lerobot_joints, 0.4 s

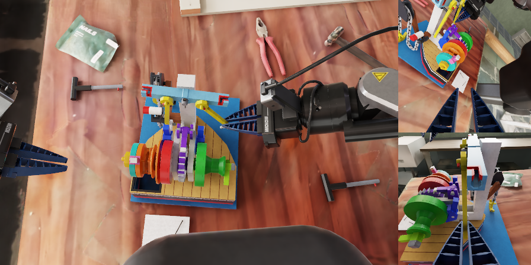R joints -61 -78 72 -97 19 -42 -8, 392 -87 163, 11 89 -43, 99 -12 1, 7. L joints -52 95 -57 -92 -20 -78 -31, 303 221 245, -10 -86 -51, -77 -26 59, 20. Camera 134 -7 775, 37 -3 -93, -7 -100 0
{"right_j1.pos": -60.9, "right_j2.pos": -77.6, "right_j3.pos": 71.9, "right_j4.pos": -96.8, "right_j5.pos": 19.2, "right_j6.pos": -41.7, "right_j7.pos": -7.8, "right_grip.pos": 7, "left_j1.pos": -52.3, "left_j2.pos": 95.1, "left_j3.pos": -56.8, "left_j4.pos": -92.2, "left_j5.pos": -19.6, "left_j6.pos": -77.7, "left_j7.pos": -31.0, "left_grip.pos": 20}

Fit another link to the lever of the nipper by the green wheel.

{"right_j1.pos": -49.4, "right_j2.pos": -69.6, "right_j3.pos": 63.8, "right_j4.pos": -89.0, "right_j5.pos": 13.9, "right_j6.pos": -46.6, "right_j7.pos": -18.6, "right_grip.pos": 0, "left_j1.pos": -52.3, "left_j2.pos": 95.1, "left_j3.pos": -56.8, "left_j4.pos": -92.2, "left_j5.pos": -19.6, "left_j6.pos": -77.7, "left_j7.pos": -31.0, "left_grip.pos": 20}
